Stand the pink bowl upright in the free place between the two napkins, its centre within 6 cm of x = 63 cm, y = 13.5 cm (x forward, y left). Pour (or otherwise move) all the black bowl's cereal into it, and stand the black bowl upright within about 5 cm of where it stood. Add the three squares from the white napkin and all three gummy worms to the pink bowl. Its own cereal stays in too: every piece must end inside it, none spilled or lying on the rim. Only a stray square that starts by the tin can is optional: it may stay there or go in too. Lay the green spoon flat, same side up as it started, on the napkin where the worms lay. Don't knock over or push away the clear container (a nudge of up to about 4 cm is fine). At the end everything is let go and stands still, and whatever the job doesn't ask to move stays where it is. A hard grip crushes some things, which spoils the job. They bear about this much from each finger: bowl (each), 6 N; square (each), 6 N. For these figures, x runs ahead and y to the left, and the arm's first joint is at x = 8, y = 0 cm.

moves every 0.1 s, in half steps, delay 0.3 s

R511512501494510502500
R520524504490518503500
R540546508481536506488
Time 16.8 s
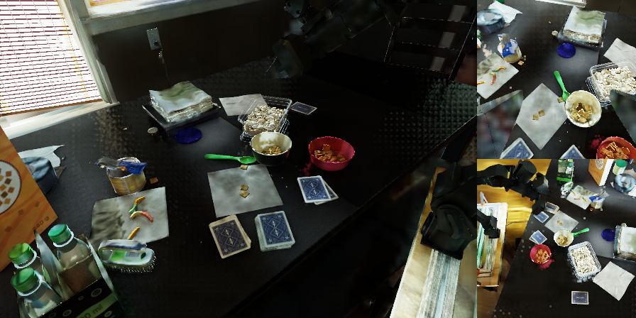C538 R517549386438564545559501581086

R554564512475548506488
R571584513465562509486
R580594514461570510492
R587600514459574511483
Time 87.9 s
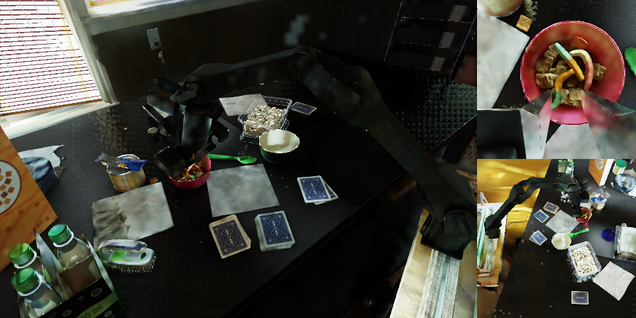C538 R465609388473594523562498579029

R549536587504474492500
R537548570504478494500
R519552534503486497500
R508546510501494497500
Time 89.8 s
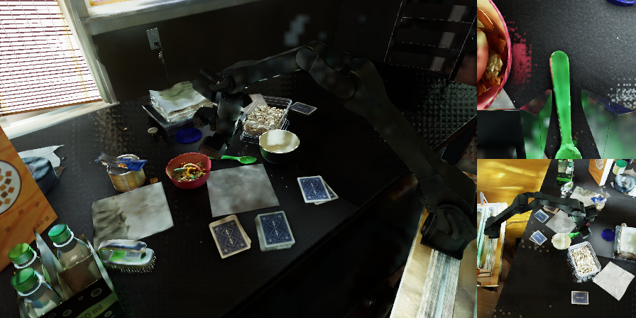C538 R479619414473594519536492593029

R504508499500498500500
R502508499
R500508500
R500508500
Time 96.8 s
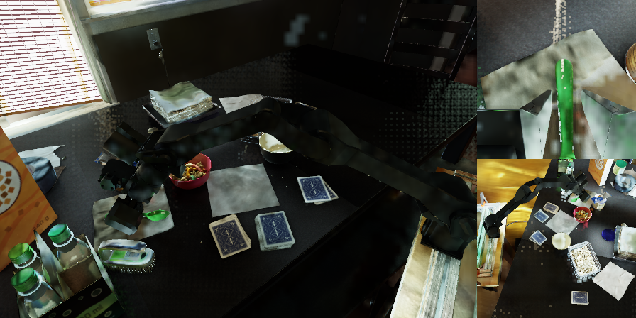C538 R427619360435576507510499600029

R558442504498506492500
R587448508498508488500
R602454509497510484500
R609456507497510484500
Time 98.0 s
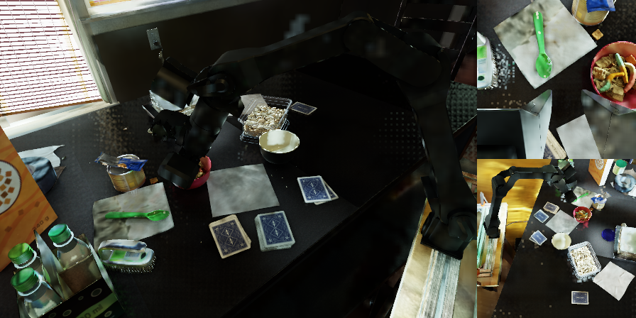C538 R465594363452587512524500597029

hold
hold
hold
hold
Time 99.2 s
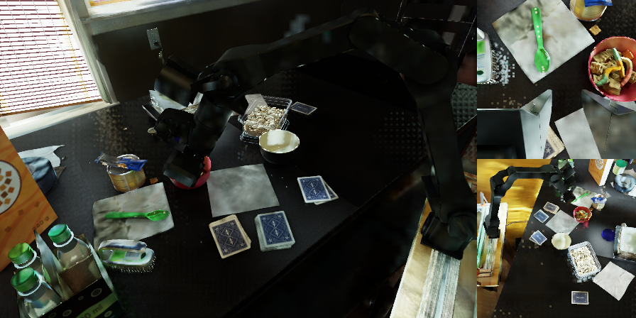C538 R467594363453588512524499597029

hold
hold
hold
hold
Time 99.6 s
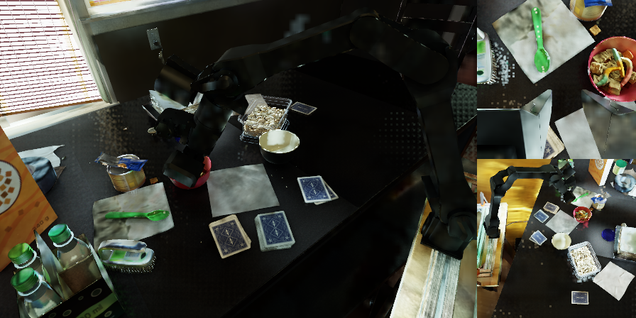C538 R467594363453588512524499597029

done
